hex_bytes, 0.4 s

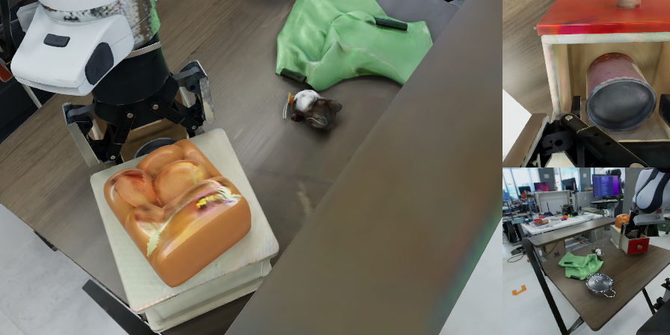R -101 492 255, 10 97 -24, 92 0 40, 76. Camera 562, 0 89 45, 100 0 0

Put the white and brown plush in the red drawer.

8097F57EE7F781A801364
